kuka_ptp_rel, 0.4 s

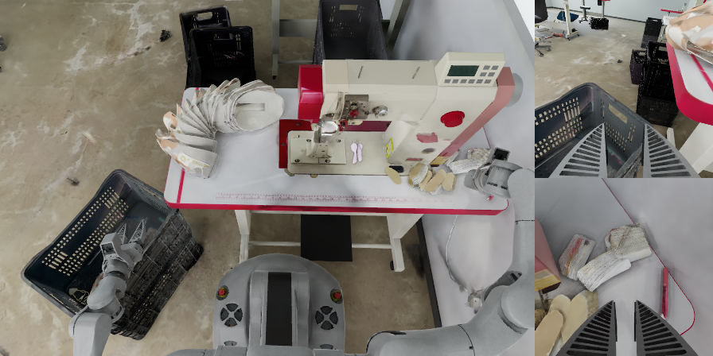R joints 32 -79 -88 -71 122 -68 -47, 585 -650 65, 43 -32 -84, -45 -89 10, 25. L joints 124 34 -59 -140 -80 45 18, 430 506 -19, 85 14 -52, 22 -97 11, 49. Camera 1 11 1124, 48 3 -88, 3 -100 -2

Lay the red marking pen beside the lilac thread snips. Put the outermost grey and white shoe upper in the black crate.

R: PTP_REL {A1 -2.52, A2 -2.92, A3 -0.36, A4 4.42, A5 -6.71, A6 7.25, A7 8.29}
R: GRIP(26.1)
L: PTP_REL {A1 2.81, A2 -1.29, A3 -2.88, A4 -3.74, A5 7.14, A6 -6.21, A7 -20.64}
L: GRIP(40.2)
